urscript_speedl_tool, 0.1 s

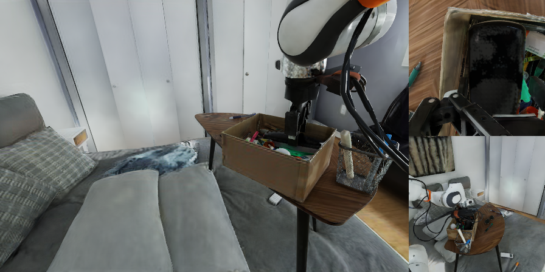R 236 247 480, 9 99 8, -61 12 -79, 76. Camera 332, -3 43 90, 100 6 0

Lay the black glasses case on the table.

speedl(in_tool([0.000, -0.002, -0.005, 0.00, 0.00, 0.00]), a=5)
rq_move(36)
